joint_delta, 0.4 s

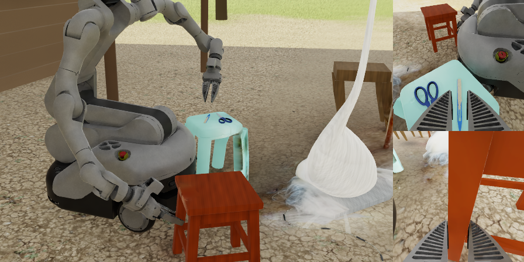R joints -60 -25 10 -52 -4 21 55, 405 -302 159, 56 56 -62, 70 -71 -1, 38. L joints -67 88 175 -58 -60 -57 -72, 283 435 425, 10 -71 -69, -99 -13 0, 28. Camera 971 -1676 1060, -32 88 -34, 94 34 0

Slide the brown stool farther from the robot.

R549498489549494515503462 L500500500500500500500501
